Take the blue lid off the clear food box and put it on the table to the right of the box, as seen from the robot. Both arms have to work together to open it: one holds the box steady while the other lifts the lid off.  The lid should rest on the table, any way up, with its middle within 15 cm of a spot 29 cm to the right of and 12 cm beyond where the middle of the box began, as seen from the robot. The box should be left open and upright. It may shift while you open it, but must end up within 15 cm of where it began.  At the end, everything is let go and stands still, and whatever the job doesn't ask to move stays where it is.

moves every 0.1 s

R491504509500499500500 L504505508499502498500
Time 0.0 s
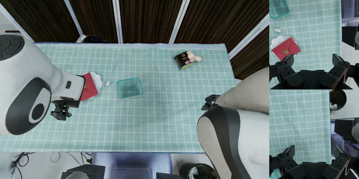C568 R570635272501600497491497400085e556547157 L445632288498600501488501401085e432547170

R482508518500498500500 L508510517498503496500
R473513528500497500460 L512515526497505493500
R465517534499496501460 L516520532496506491500
R462519537498496502460 L519522536495507490500
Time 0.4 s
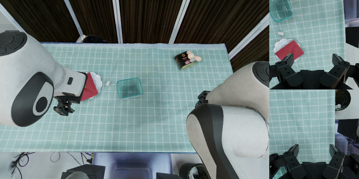C568 R565636277503600500494500400069e556546160 L446634292501600501485502401085e432545174

R461520539498496502460 L520523537494507490500
R461520540498497502472 L521523538494507490500
R462519539498497502481 L520522537495506490500
R462519539498497502492 L520522537495506490500
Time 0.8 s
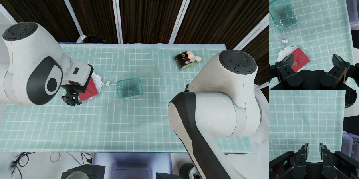C568 R554642288503600500500500400025e557541175 L452640303510599497477499403085e432541191

R461519539498497503500 L519521537495506490500
R462519538498497503500 L519521537495506490500
R461519538499497503500 L519521537496507490500
R461519538499497502500 L519522538496507490500
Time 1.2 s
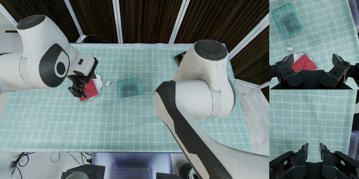C568 R545646299502600500504500400025e557540188 L456645312518598492471497404085e434539206

R461519537499497502500 L518522537496506490500
R461519537498497502500 L518522537496506490500
R462519538498497501500 L518523537496506491500
R464520539499497501500 L519523536496506491500
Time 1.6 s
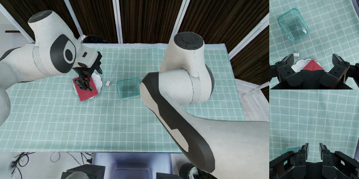C568 R534650308501600500508500400025e556540201 L460651321525596488465498406085e436541219

R464520540499496500500 L520525534495507491500
R466521540499496500500 L521526531495507490500
R466521539500496499500 L521526529495507490500
R466521540500496499500 L521528526495507490500
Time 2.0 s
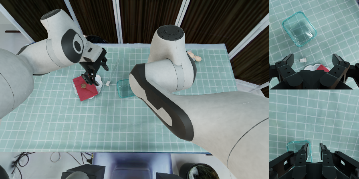C568 R524654318500600500512500401025e554543214 L466658329531593484459498409085e439545233

R466521540500496499500 L521530524495507490500
R466520539500496499500 L522531522495507490500
R466522540500496499500 L523532518495507490500
R466523540500496499500 L524534515495506490500
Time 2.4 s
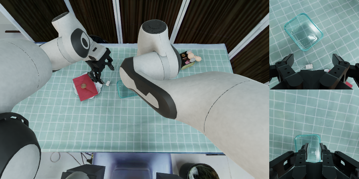C568 R515659328499600500516500401025e552547226 L471667335537590478452498412085e442550244

R466524539500496499500 L524534512495506489500
R470531535500497499500 L524535508496506490500
R474535530 L521533504496505490500
R479536525500498499500 L519529502497504491500
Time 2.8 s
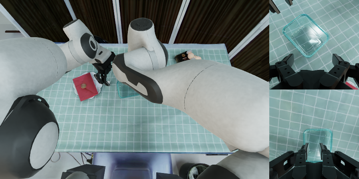C568 R506666337499600500519500402025e550554236 L477677336541587473447498415085e444556252

R484533522 L516523502497503492500
R489528517 L513518502498501494500
R494524512 L511514502499500495500
R496520509 L510512501499500496500
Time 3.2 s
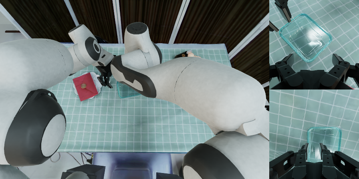C568 R503674340498600499520500402025e548559243 L479682335543585470445498416085e445559256

R498517507 L509511502500499496500
R498515506 L508510502500499496500
R499514506 L508511502501499497500
R499515506 L508511502501499497500
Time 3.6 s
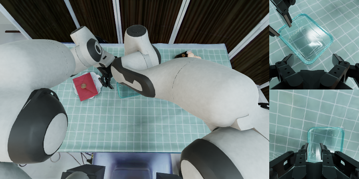C568 R503677341498600499520500402025e548560244 L481684334543585469445498417085e445560257

R499515506 L508511501501499497500
R499513506 L507510501500499497500
R499511506 L506508501500499497500
R499508506 L505507501500499497500
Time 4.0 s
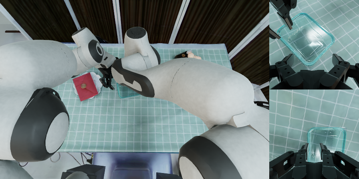C568 R502679341498600499520499402025e548561245 L481686334543585469445498417085e445560258

R499506505 L505505502501499497500
R500505505 L505505502501499497500
R500506505 L503504501
R499505504 L501503500
